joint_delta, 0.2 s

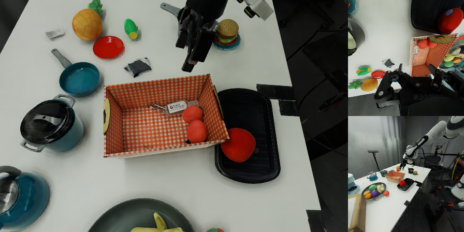R joints -60 35 34 -107 -4 155 -10, 651 -297 154, 39 10 -92, 29 93 23, 88. Camera 816 0 536, -20 -40 -89, -90 43 1

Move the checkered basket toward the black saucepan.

R526543481548482497509467
